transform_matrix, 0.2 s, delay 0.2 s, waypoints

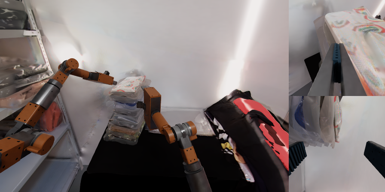R 660 1 335, 96 28 1, -1 0 100, 88. L 840 183 342, 64 -60 -48, -63 -77 13, 0. Base. Camera 49 -3 632, 90 0 -43, 0 -100 0
right matrix: -0.279 -0.006 0.960 0.660 0.960 0.000 0.279 0.001 -0.001 1.000 0.005 0.335; gripper: 0.088
left matrix: 0.445 -0.625 0.641 0.840 -0.217 -0.770 -0.600 0.183 0.869 0.129 -0.478 0.342; gripper: 0.000
base: 0.000 0.000 0.000

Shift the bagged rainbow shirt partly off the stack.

right matrix: -0.279 -0.005 0.960 0.660 0.960 -0.002 0.279 0.001 0.001 1.000 0.005 0.336
left matrix: 0.436 -0.611 0.661 0.836 -0.196 -0.781 -0.593 0.165 0.878 0.129 -0.460 0.342
base: -0.001 0.000 0.000
